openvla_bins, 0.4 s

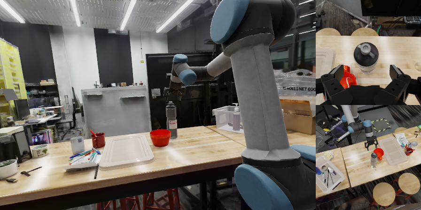R 103 -36 1017, -7 75 65, 98 -8 20, 84. Camera 382, -6 -99 -13

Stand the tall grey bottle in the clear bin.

126 142 140 128 128 128 252
